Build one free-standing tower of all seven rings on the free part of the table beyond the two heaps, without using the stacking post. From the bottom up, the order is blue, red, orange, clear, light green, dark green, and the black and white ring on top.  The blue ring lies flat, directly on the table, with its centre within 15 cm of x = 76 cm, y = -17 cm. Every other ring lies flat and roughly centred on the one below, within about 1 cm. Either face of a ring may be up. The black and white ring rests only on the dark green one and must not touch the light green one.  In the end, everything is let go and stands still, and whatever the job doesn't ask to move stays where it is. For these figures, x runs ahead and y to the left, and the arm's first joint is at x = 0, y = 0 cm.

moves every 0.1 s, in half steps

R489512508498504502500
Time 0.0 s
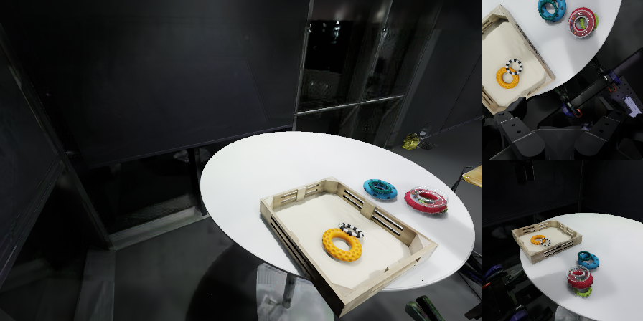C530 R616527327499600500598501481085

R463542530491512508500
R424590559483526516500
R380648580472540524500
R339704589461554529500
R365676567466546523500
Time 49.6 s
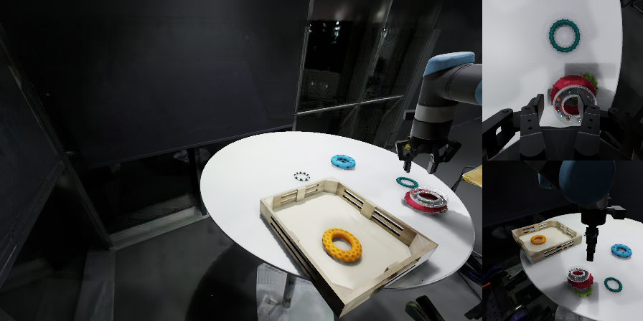C530 R636584370518598498589483458044

R538506400498500492500
R523504442
R512502471
R505500487
R503500495
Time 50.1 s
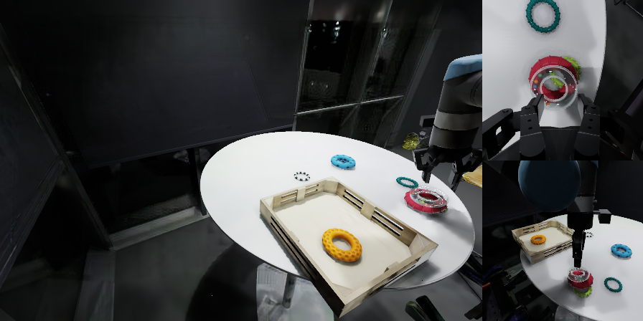C530 R639584360520598497589481458044

hold
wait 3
R505504497502500498500
R511510494
R518516490503500493500
R524522487504500491500
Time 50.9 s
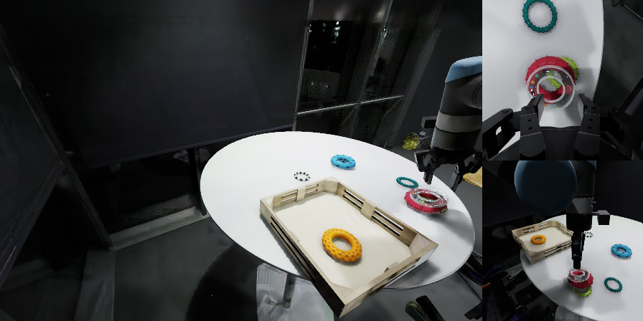C530 R641585359522598498588480458044

R524530487504500491496
R524536489503500493500
R521540492501500496494
R517544494
R513546495500500500495
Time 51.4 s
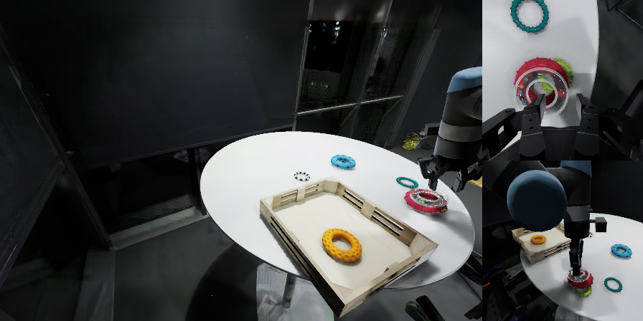C530 R644590358525597500588477458039

R512546498
R510544498
R508540498
R506532499
R504526497
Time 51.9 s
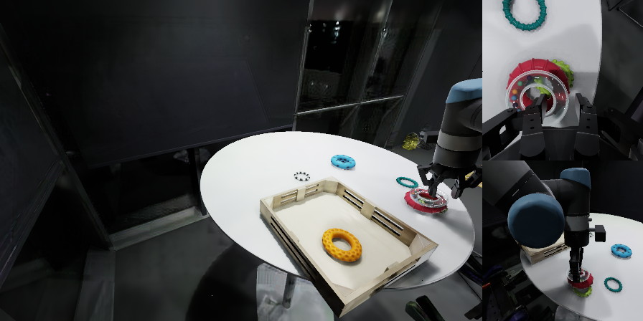C530 R646595358525597500588478457037

R504520497498500500495
R502514498498500500495
R500510498498500500493
R500506498
R500504498500500500493
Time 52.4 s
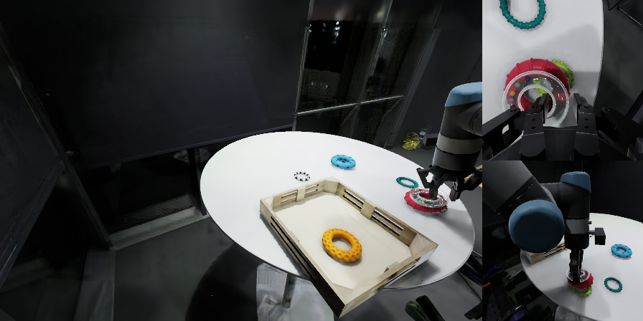C530 R646597357525597500588477458031

R498502498500500500495
R498500500500500500493
R498498500500500500494
R498498500500500500492
R498496500500498500493
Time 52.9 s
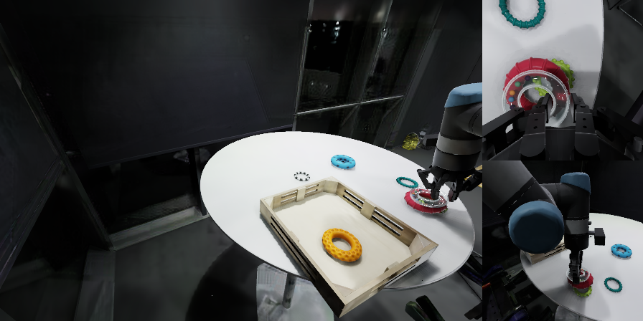C530 R646597357525597499588477457025

R498494500500498500491
R498494500500498500493
R498492500500500500478
R496492503500500500478
R495484503500500500478
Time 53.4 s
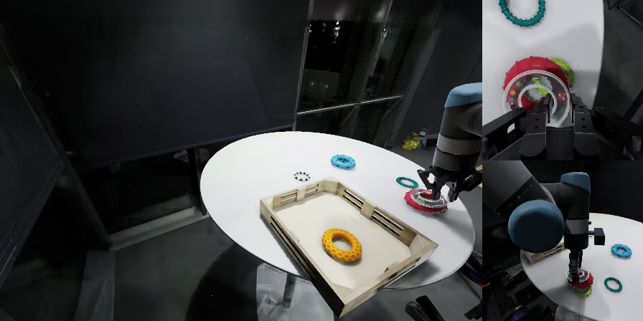C530 R646597357525597499588477458022

R495478503
R493468506
R491462506
R494458511
R497458517
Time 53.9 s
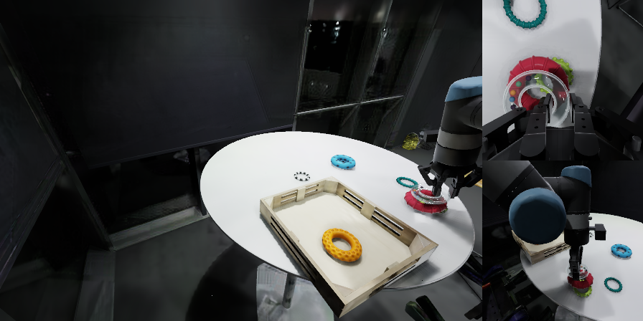C530 R645593357525597498588477458022

R500464520
R502468520
R502476518
R503482514
R502486510
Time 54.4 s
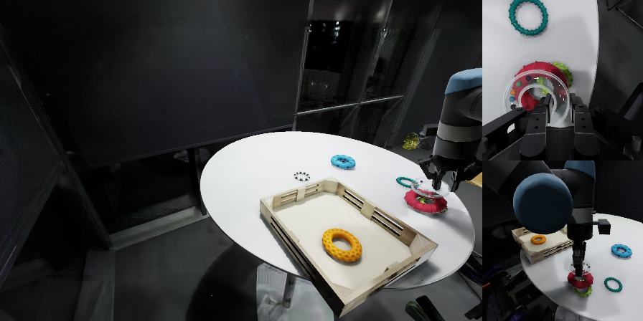C530 R645590359525597498588477458022

R502490508
R501492506
R501492506
R501494504
R501494504
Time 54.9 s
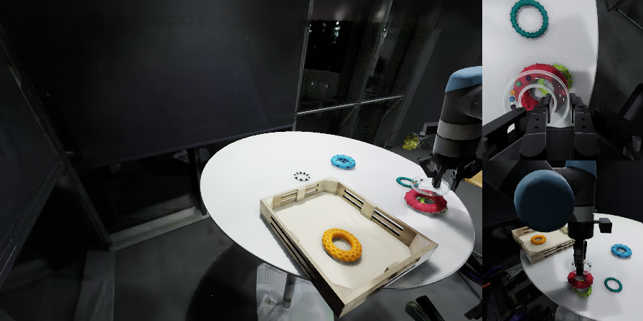C530 R645589360525597499588477458022

hold
hold
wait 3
R503504514500500502490
R507506554500500508490
R517514609499500515490
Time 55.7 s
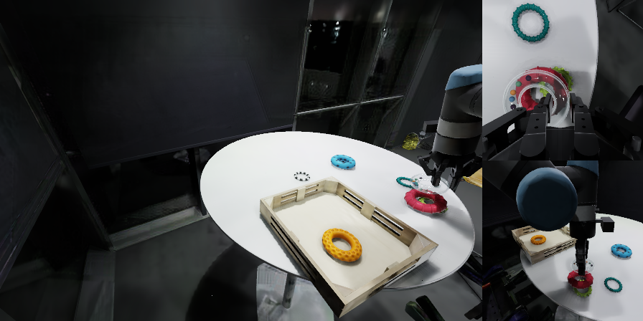C530 R646588363524597499588478458022

R531524669499500523490
R548538719498500529490
R564552746499500535490
R555546695499500527490
R564554687499500527490
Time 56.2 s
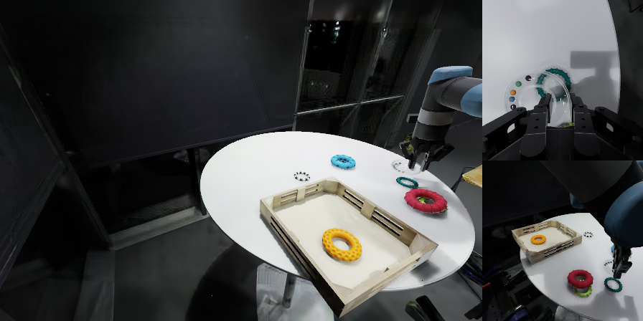C530 R652593392510599499590491458022

R563554663501500524490
R556550633502500520490
R540538594501500514490
R526526556500500508490
R514518528
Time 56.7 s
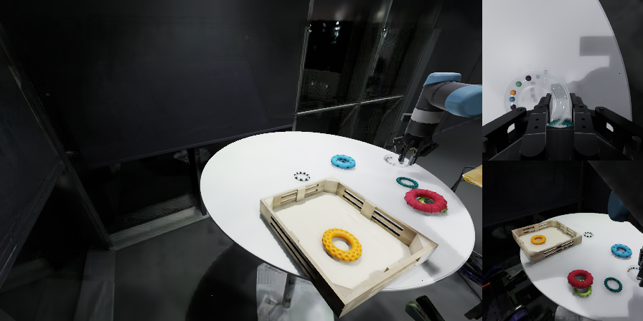C530 R659598411501600500591499458022

R507512513
R501510504
R500508502
R500506500
R500504498
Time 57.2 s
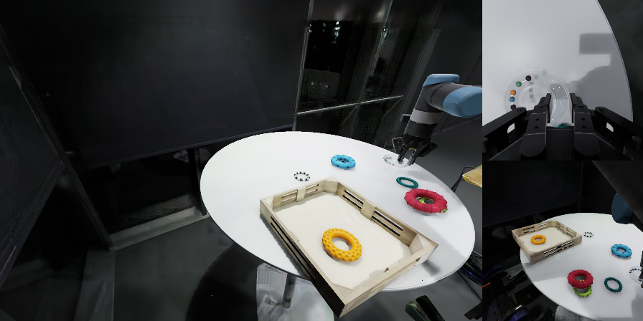C530 R660600412500600500591499458022

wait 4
R501502506
R503506514
R505512523
R507518531
R508526529
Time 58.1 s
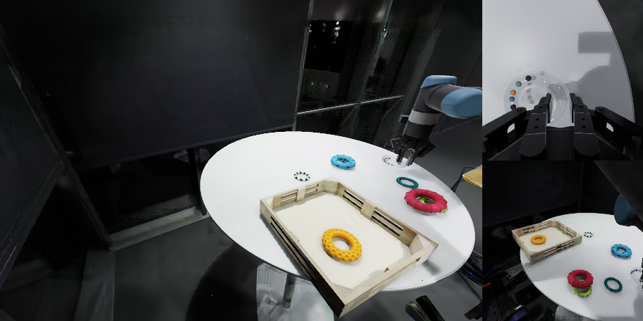C530 R660601414500600499591499458022

R508532527
R506532519
R503530514
R502524508
R501520506
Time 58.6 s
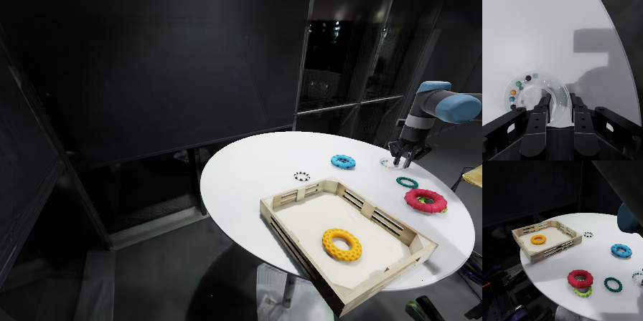C530 R661606416500600499591499458022

R501514504
R501510504
R500506502
R500504502
hold
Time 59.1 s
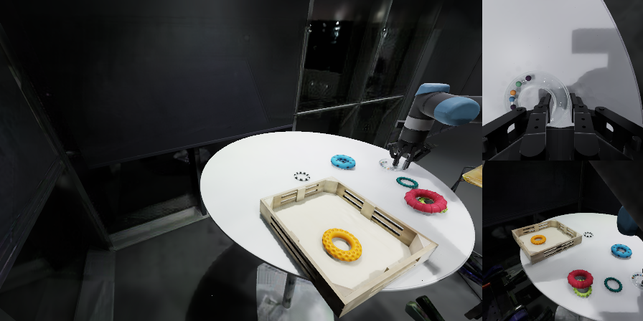C530 R661607417500600499591499458022

hold
R500502502502500500514
R500500502500500500508
R500498500500500500516
R500498500500500500516
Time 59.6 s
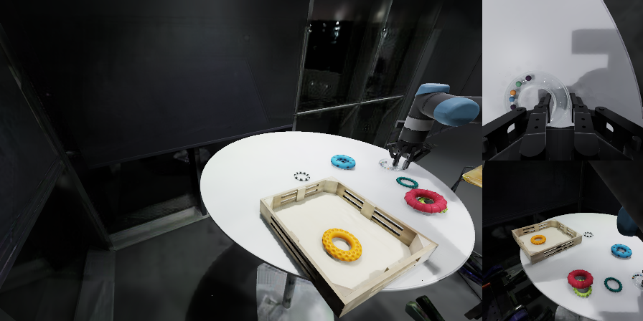C530 R661607417500600500591499458027

R500490500500500500516
R500482500500500500505
R500470500
R500460500
R500452500
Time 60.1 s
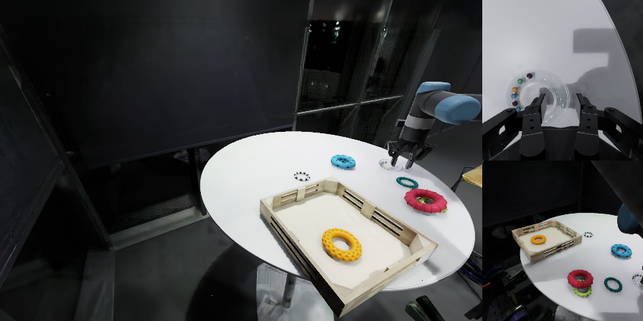C530 R661606416500600499591499458038

R500448498
R499448494
R498448488
R498456488502500500507
R497462486502500500507
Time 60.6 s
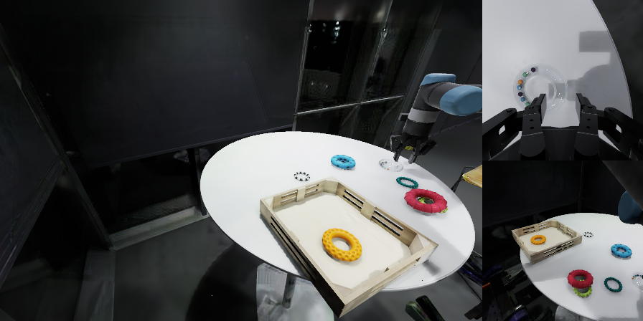C530 R661599415500600499591499458038

R498472488502500500507
R498480490500500500507
R498486492
R499490494
R499492496
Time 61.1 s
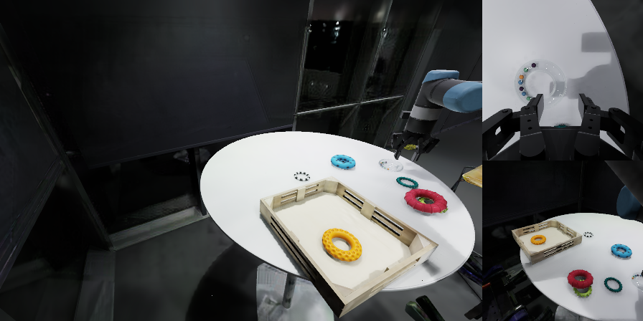C530 R661597414500600499591499458044

R500492498
R500494498
R500494500
hold
hold
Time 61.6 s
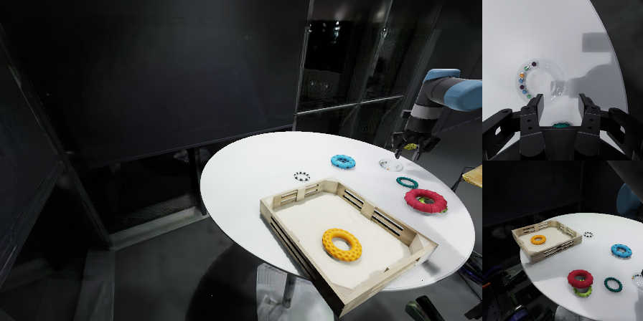C530 R661596414500600499591499458044

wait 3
R493498487
R478492452501500494500
R456484397501500485500
R435478336501500477500
R424474281502500469500
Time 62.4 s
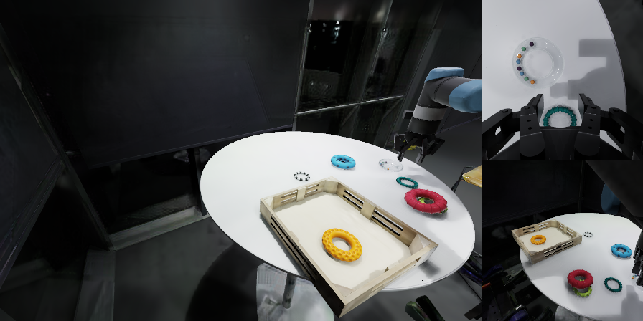C530 R656594403505600499591495458044

R424476244503500465500
R443484293503500473500
R452490291504500473500
R465496311505500476500
R473498342504500481500
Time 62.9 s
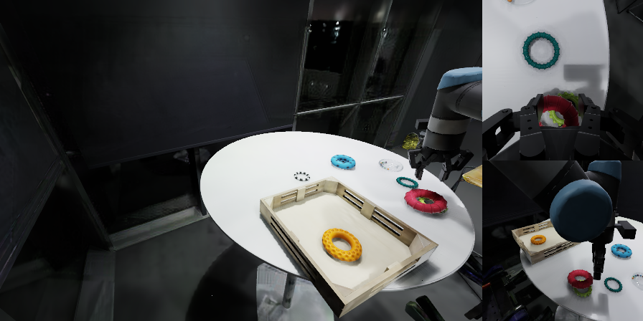C530 R648591371520598501589482458044

R483500387503500485500
R490500431502500491500
R494500462
R496500482
R498500490
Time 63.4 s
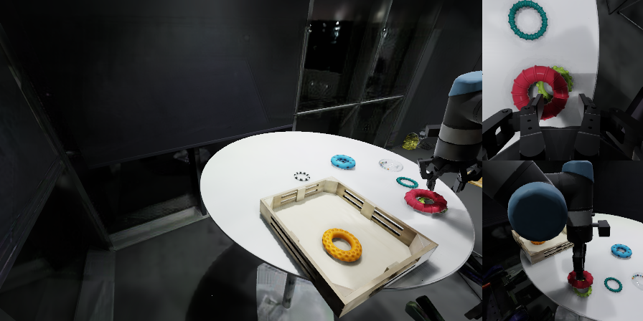C530 R646591360525597502588479457044

R499502496
hold
hold
hold
hold
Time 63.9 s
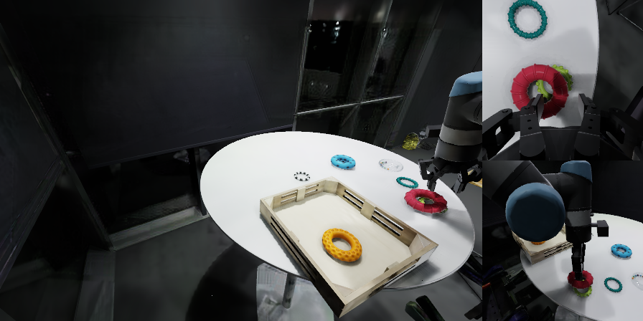C530 R646591359525597502588478457044

hold
R500508500494500501500
R500516500490500502500
R502528500488500502500
R504536501488500502500
R506542501492502502500
R509544502494502501500
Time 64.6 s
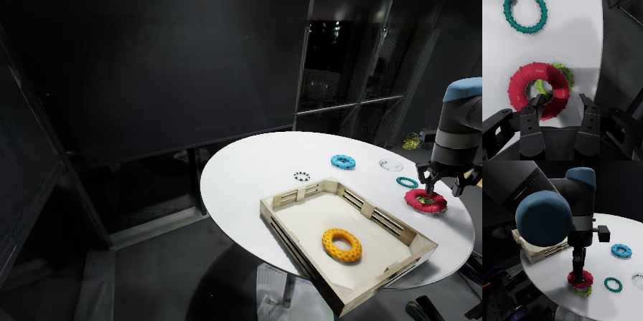C530 R646595359524597498588477458044

R511544502
R513544501
R512542500
R510538498
R508530498500500502494
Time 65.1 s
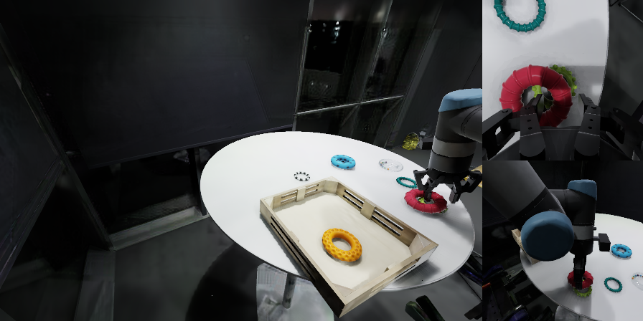C530 R648602359524597497588477458044

R508524498500500502494
R506518499500500502492
R504512499
R502508500498500500493
R502504500
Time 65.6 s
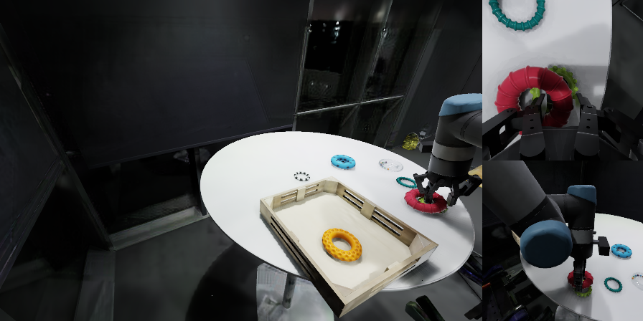C530 R648604359524597497588477458037

R502502500498500500495
hold
R502500500500500500494
R502500500500500500495
R500498500500500500493
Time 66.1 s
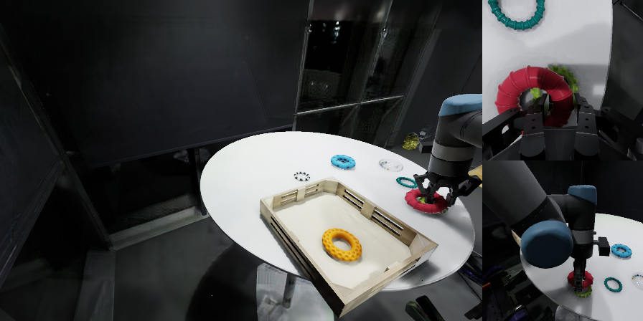C530 R648604359523597497588477458031

R500496500500500500494
R500496500500500500491
R498494500500500500493
R498494500500500500472
R498492500500500500473
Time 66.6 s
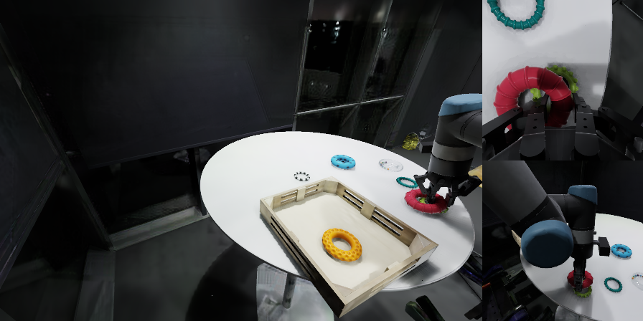C530 R648604359523597496588477459027

R496486501500500500473
R495478503502500500473
R493470506
R489462506
R488460511
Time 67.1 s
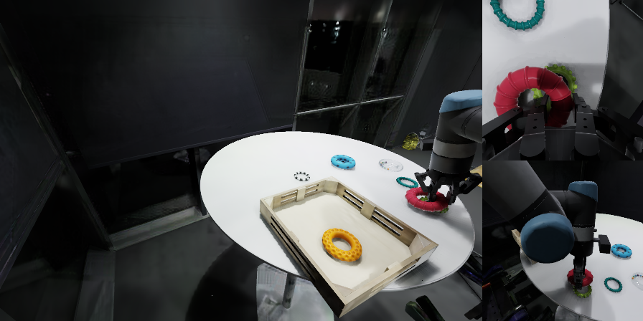C530 R648601359523597496588477458027

R487458517
R488464519
R488468519
R491476516
R493482514
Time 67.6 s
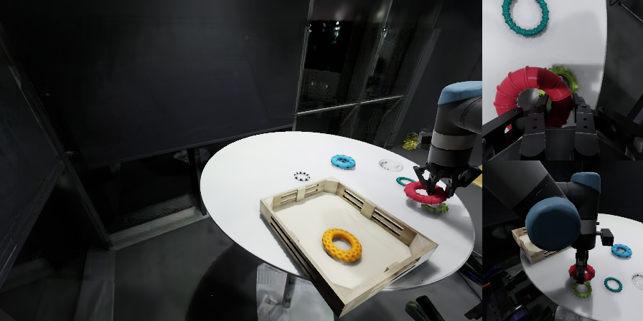C530 R646597361523597496588477458027

R494486509
R495490507
R495492505
R497492505
R496494503
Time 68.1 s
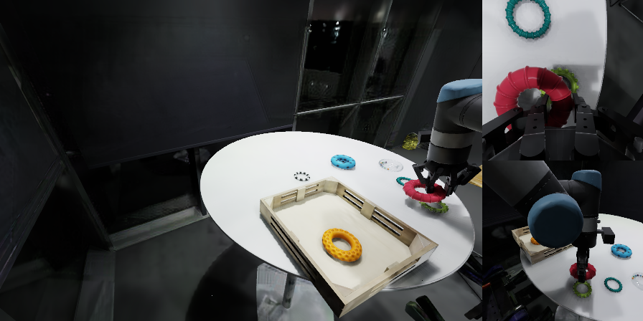C530 R646596362523597496588477458027

R498494502
hold
hold
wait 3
R495502513
R482498553499500506490
